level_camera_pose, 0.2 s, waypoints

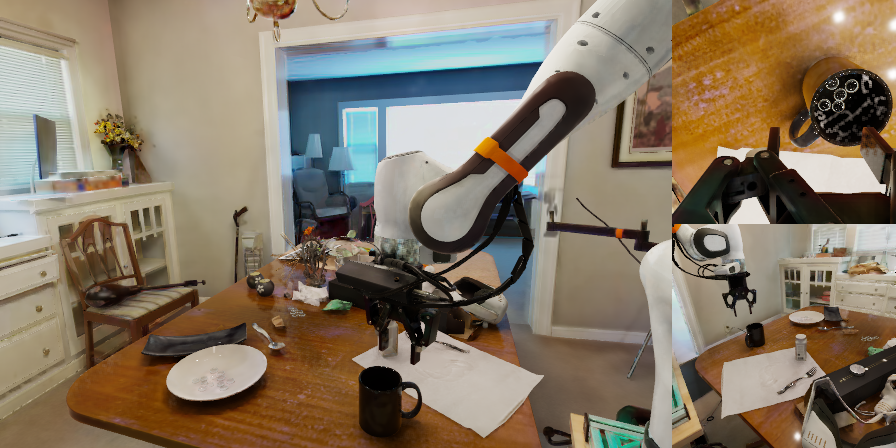R 107 352 605, 0 100 0, -73 0 68, 62. Camera 519, 0 19 98, 100 1 0
R527588401500600500427500568062

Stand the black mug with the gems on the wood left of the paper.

R526588402501600501426500567061
